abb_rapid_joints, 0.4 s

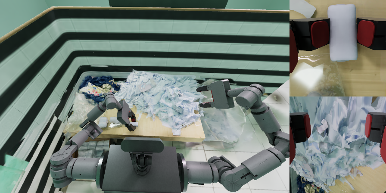R joints 41 33 5 -93 -79 -95 -65, 548 -456 664, 55 16 -82, -79 -21 -57, 106. L joints -141 -92 138 -92 -51 106 22, 445 97 357, 1 -34 -94, -100 1 -1, 14. Camera -113 -12 1471, 63 1 -78, 3 -100 1
T_ROB_R: MoveAbsJ [40.6,33.5,5.2,-93.4,-78.7,-94.8,-64.8], vmax, fine, tool0;
T_ROB_R: g_MoveTo 106.0;
T_ROB_L: MoveAbsJ [-140.5,-91.6,137.5,-92.0,-51.2,105.5,21.9], vmax, fine, tool0;
T_ROB_L: g_MoveTo 14.2;

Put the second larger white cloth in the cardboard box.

T_ROB_L: MoveAbsJ [-143.8,-92.3,135.9,-91.6,-53.6,107.9,20.8], vmax, fine, tool0;
T_ROB_L: g_MoveTo 5.1;
